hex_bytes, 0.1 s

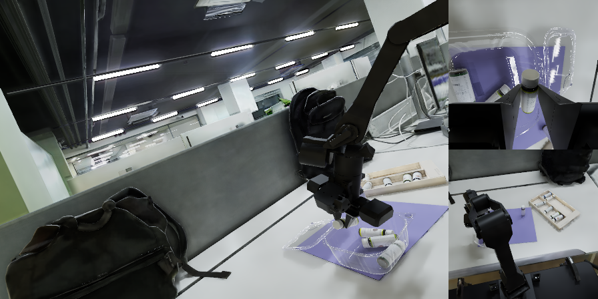R 192 310 593, -23 91 35, -37 -41 83, 20. Camera 398, -2 6 100, 93 38 0

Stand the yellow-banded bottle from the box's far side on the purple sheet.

80B81D7C378687681DD47
